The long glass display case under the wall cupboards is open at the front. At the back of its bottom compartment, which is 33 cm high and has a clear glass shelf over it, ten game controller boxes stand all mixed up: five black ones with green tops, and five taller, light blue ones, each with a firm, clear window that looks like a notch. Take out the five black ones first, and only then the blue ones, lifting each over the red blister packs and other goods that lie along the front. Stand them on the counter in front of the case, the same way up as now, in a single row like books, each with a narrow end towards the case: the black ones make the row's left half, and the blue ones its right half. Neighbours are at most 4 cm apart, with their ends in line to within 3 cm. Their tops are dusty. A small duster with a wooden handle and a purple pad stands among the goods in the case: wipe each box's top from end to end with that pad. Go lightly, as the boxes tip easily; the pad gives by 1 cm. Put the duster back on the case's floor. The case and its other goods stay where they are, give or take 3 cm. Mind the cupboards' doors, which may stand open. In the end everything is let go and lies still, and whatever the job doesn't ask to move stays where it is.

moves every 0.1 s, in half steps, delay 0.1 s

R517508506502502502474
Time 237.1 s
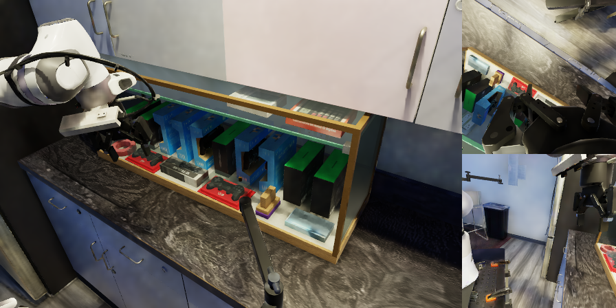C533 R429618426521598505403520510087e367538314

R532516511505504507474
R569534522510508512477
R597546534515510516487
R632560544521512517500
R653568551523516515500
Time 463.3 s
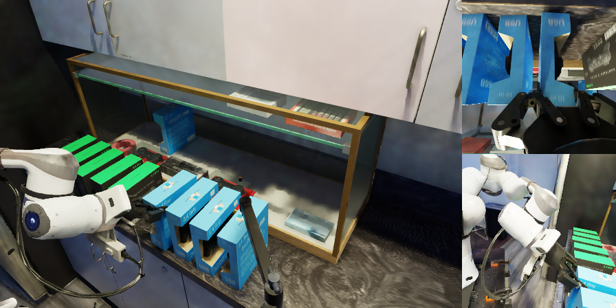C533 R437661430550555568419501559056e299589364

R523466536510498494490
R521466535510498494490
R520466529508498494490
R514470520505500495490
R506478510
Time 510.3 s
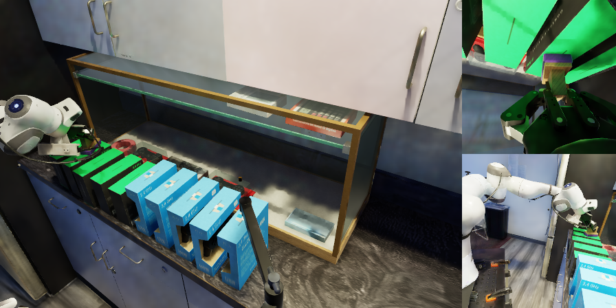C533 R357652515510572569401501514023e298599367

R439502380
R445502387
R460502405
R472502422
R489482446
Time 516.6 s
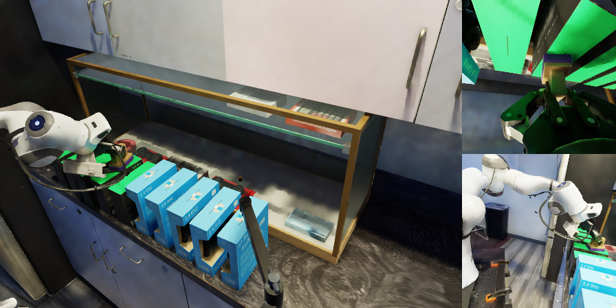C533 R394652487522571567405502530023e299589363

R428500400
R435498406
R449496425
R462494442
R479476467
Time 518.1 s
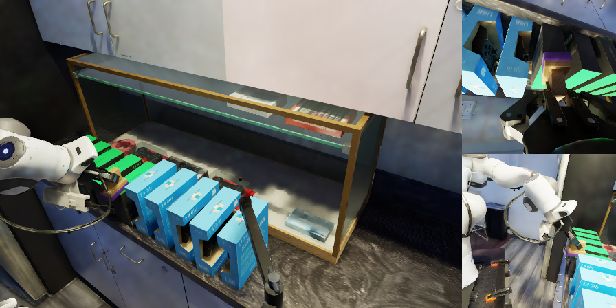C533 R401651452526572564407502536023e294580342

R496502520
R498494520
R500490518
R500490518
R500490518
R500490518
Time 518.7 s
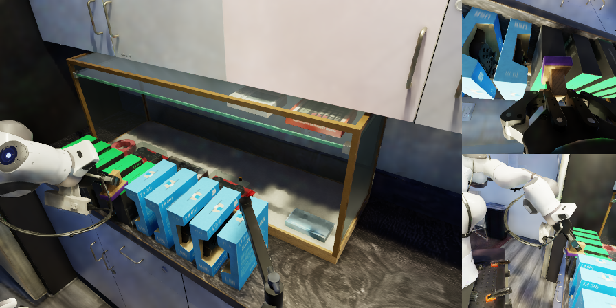C533 R400653452526572564407501536023e294581343

R500492516
R501492513
R503494507
R502496500
R502498498
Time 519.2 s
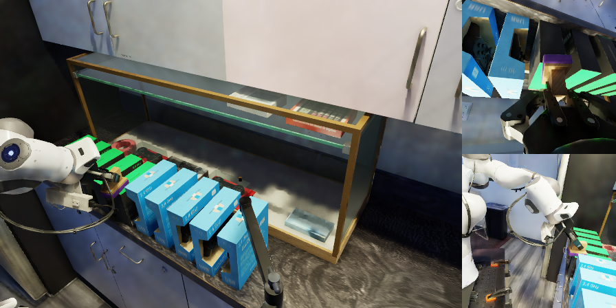C533 R400652454525572565406501535023e294582344

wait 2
R501502496
R501502496
R501502496
R501502496
R501502496
R501502496
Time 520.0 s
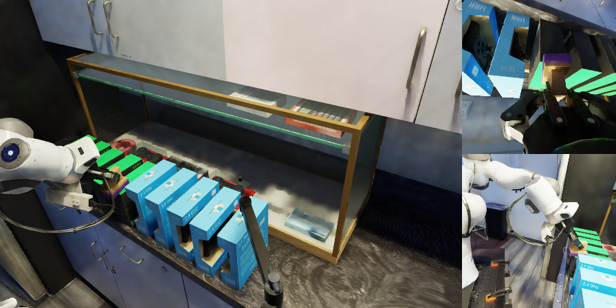C533 R400652454525571565406501535023e293583344

R510502510
R521504525
R538502550
R551500575
R563498596
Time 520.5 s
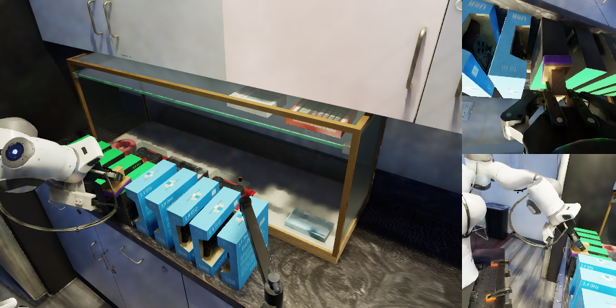C533 R403653457526572565407501536023e295583349

R568496607
R569494614
R568494616
R563494611
R558494605500494498490
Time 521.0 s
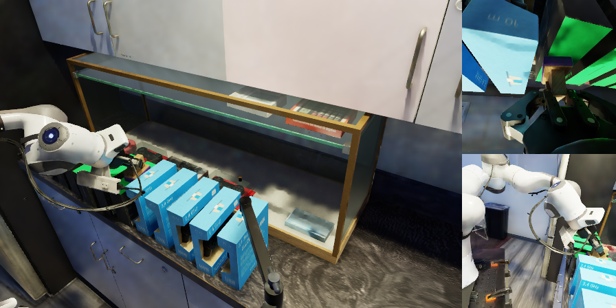C533 R415653473526572565407499538023e303585367

R544494586498494498490
R532496569
R516474547
R504452530
R496414518
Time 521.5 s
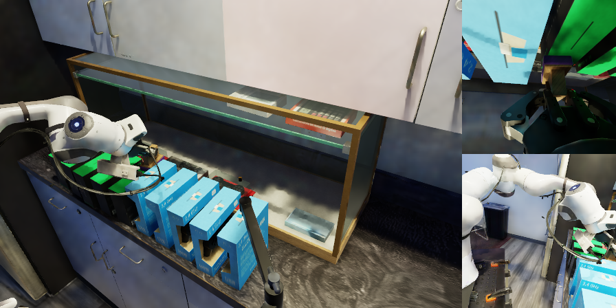C533 R424652485526571566407500537023e312588379

R493380511
R510388490500512500490
R527410471502528502490
R561450438502556502490
R594474410500580500490
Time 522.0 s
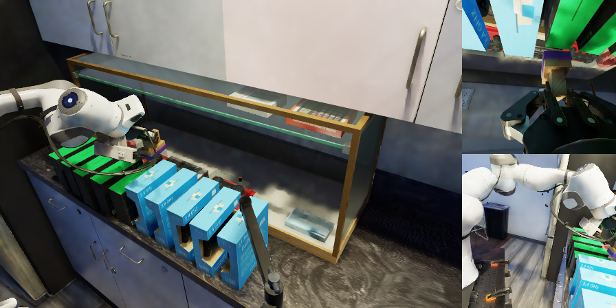C533 R428638485531572563411500545023e312586378

R589500413499576496490
R575514429499562494490
R546522461500536492490
R524526483498516489490
R512510494498506491490
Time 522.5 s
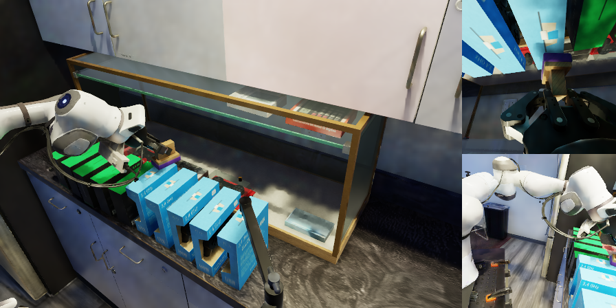C533 R440642473550573547433498574023e310592380

R504494499500502492490
R493492486
R482490471
R464488449
R447488427
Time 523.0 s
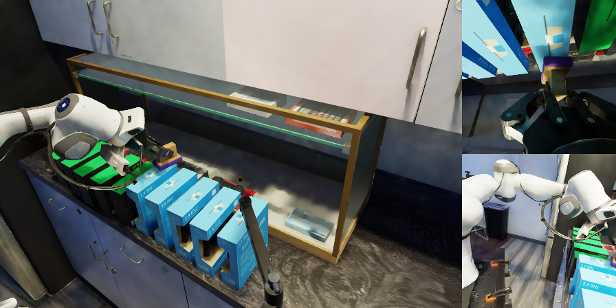C533 R441643471552572545434500575023e309595379

R430490409
R423490397
R422490392
R422490390
R427490396
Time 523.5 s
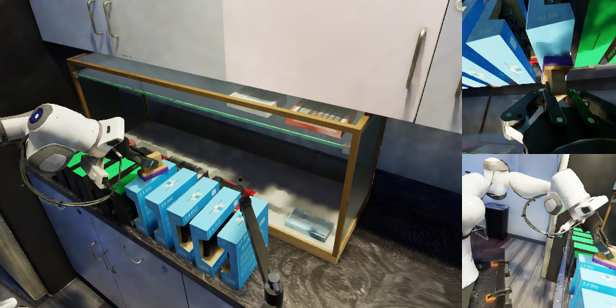C533 R430643457553572545435501576023e299594366

R432490401
R447490418
R458492433
R475474455
R486456470
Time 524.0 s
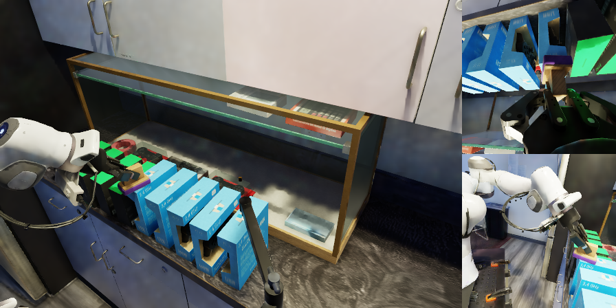C533 R420642444553571546434500575023e290594350

R513448470498504500490
R535452463498506502490
R573470440500512502490
R605484423497516503490
R602510429497512503490
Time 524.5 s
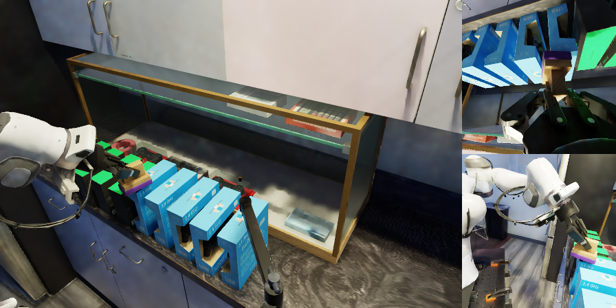C533 R426636437556570544438500579023e290593348

R584528447497508503490
R542536477
R511540498
R494524509500494500490
R489510512500494500490
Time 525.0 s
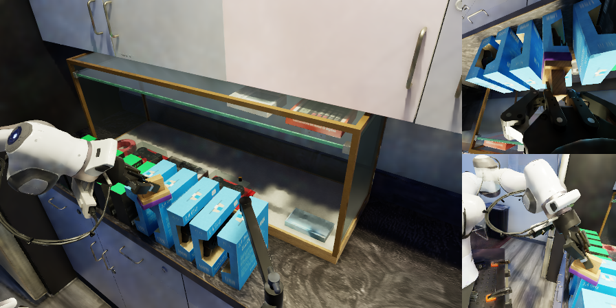C533 R439641427558572538445501583023e294592357

R492500510500494500490
R492498510502494500490
R492498510502494500490
R492498510502494500490
R492498508502494500490
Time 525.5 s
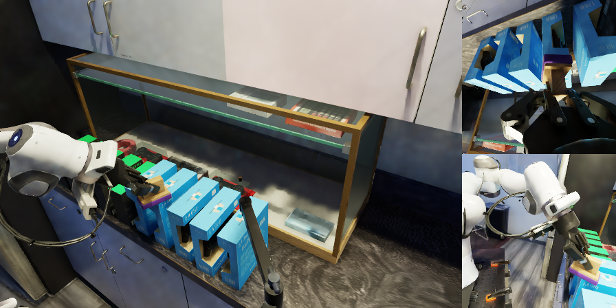C533 R438642428559571538444501583023e294592358

R492500508
R494500507
R495500505
hold
hold
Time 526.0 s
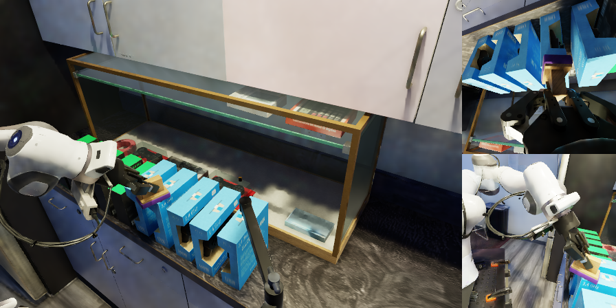C533 R438642429557571540442501582023e295589357

hold
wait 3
R511500513
R521502525
R539502548
R557506566
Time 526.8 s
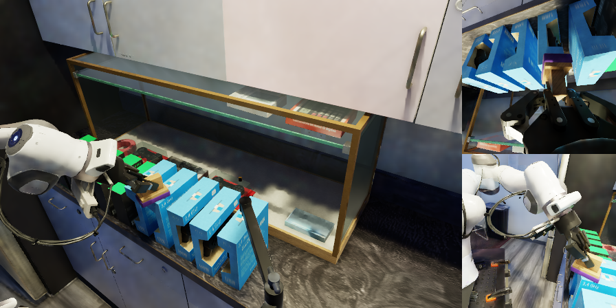C533 R437641431557571541441500581023e296588358

R572508582
R582510590
R585510595
R585512597
R579514594
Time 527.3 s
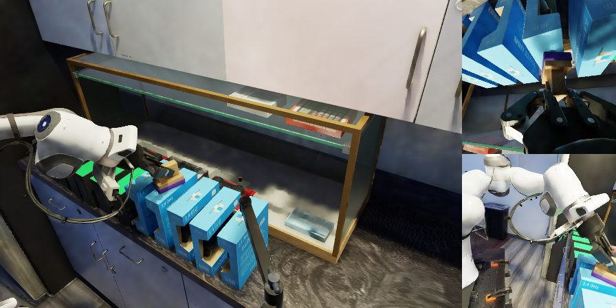C533 R448640445558570541442500581023e305589372

R574516588
R558518570
R547520556
R530500531497504503490
R517480514495504505490
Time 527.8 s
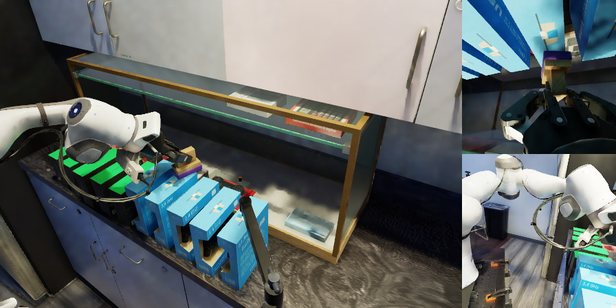C533 R458639459558569543441500581023e316590383

R528474486495506505490
R541476464493508505490
R575496431494514507490
R603516404492516508490
R599544407492516508490
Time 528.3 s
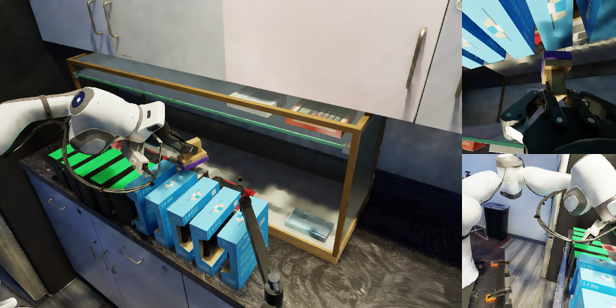C533 R465632457561568541444500583023e319589385

R580560419492512508490
R541570456494504507490
R510576482495500505490
R495558493495500503490
R495538493
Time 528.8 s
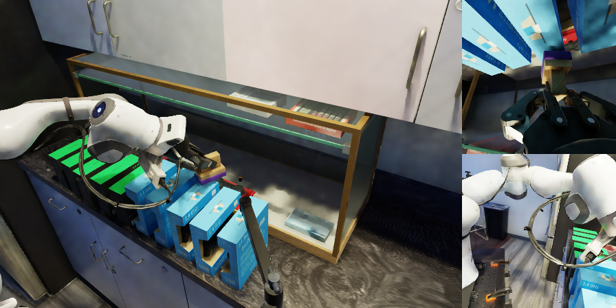C533 R477638447561570537448499586023e327588390

R494520474
R486514460
R469514436
R453514416
R441514399
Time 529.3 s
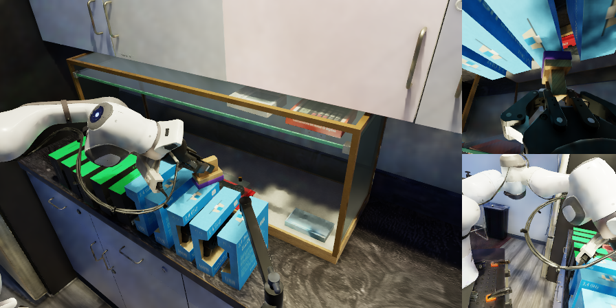C533 R474640445560571537448499586023e324588388

R433514389
R430514384
R430512382
R435512387
R438512392
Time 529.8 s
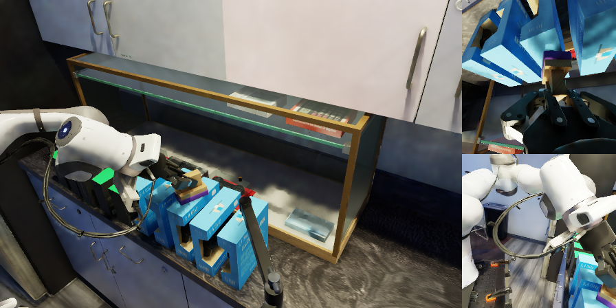C533 R463640428561570536449500586023e312586378

R452512411
R463510426
R478490450
R491468465
R517460463
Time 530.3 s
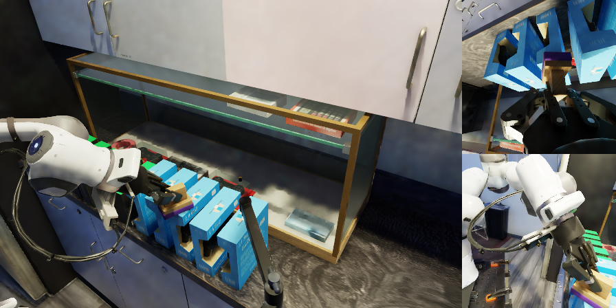C533 R455640417560571537448499586023e305584368

R537460453496506501490
R573480430495510503490
R604496413495514503490
R602522420495512505490
R589536440497510503490
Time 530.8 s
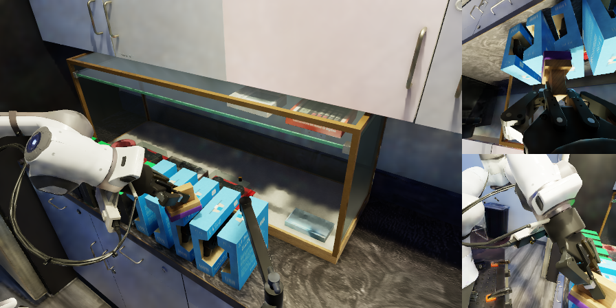C533 R464635407563570533453501588023e308581370

R553542475
R525542499
R508528510
R504512509
R507504504
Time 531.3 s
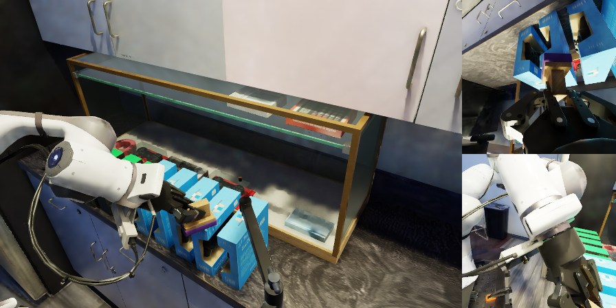C533 R471641402562571532455499589023e317578377

R508502500
R509502498
R509502498
R509502498
R507502497
R507500497
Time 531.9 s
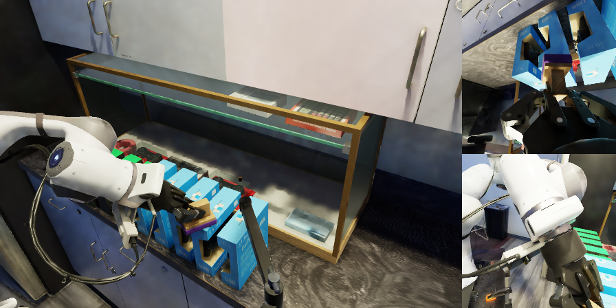C533 R471642402562571532455500589023e317578377

R505498495
R503498497
hold
hold
hold
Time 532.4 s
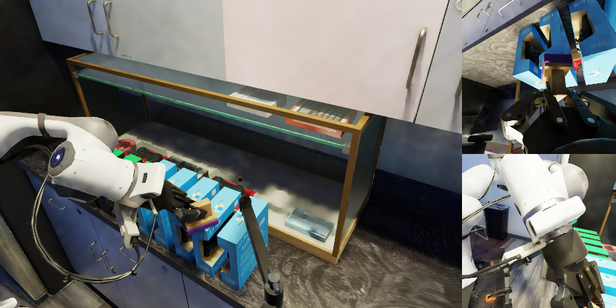C533 R472642402563571531455501589023e317579378

hold
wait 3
R508504510
R517504524
R534504551
R547500572
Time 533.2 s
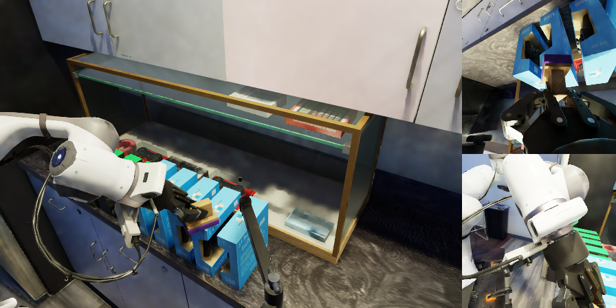C533 R473642403563571530455501589023e319580380

R557498593
R563496602
R567496605
R566496607
R564494600
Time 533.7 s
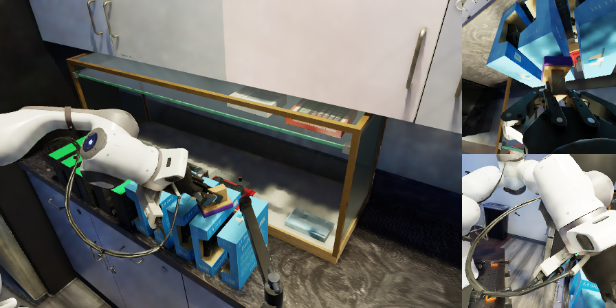C533 R483643418563571532455500589023e328582388

R560494598
R548494578
R537494564
R521472542
R510452527
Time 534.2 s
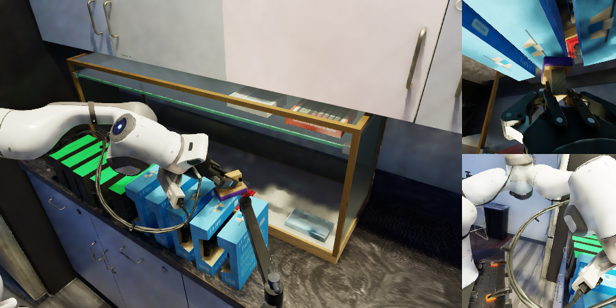C533 R492643432563571532455500589023e338586394

R520444502
R535444483500504502490
R570462452499508504490
R600478430501512504490
R596500437501510504490
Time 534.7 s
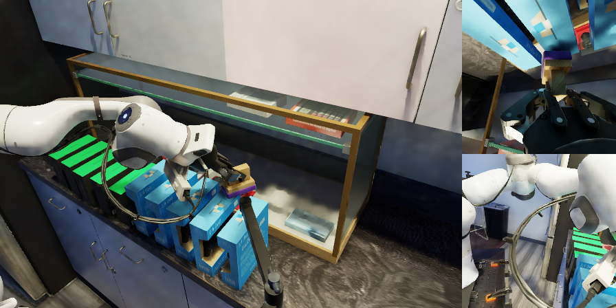C533 R499637429566570528459502591023e342586395

R578520454501506504490
R540530488
R509532516502494502490
R494512527502492500490
R490496526502492498490
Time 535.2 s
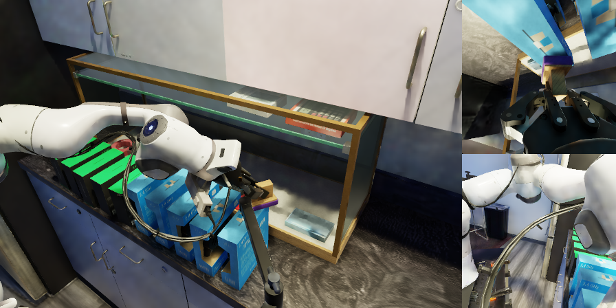C533 R511643419565572524465501594023e354587398

R484490509502494500490
R473490492
R458490466
R441490442
R426490420
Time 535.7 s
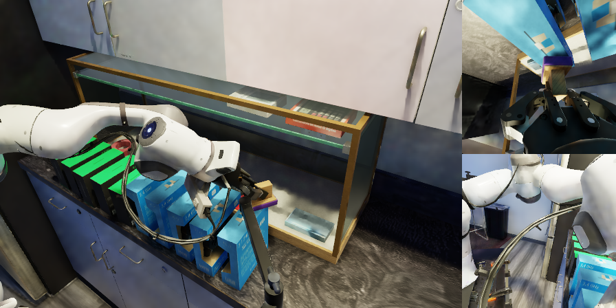C533 R510643417566571524464502593023e352587398

R415494411502494502490
R408498408503494505490
R406500407505492505490
R411502414505492505490
R413504421505492507490
